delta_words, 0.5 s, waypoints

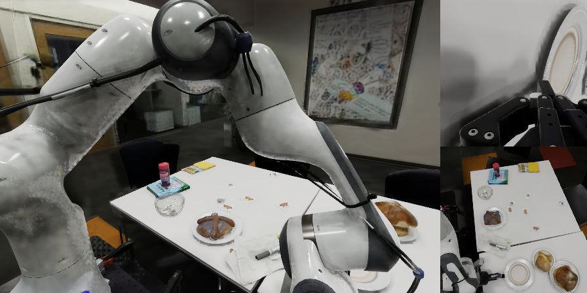R 303 514 437, 51 61 61, 39 -79 47, 1. Camera 534, -1 29 96, 100 3 0

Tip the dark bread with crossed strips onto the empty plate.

R right 1 up 3 near 1 tipaway 0 close 1
